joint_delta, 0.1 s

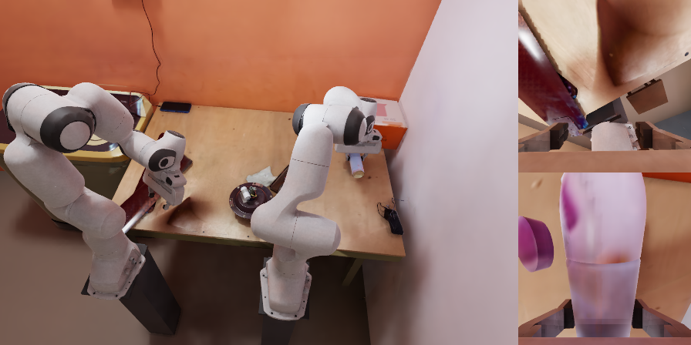R joints -10 45 -17 -94 6 124 12, 567 -598 58, -26 -1 -97, 8 -100 -1, 51. L joints -20 -6 -9 -164 0 125 53, 202 202 112, -47 28 -84, -58 -81 5, 77. Camera -473 -244 1138, 64 5 -76, 10 -99 1

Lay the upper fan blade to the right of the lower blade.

R505488496492495494504460 L554505540460564491493501
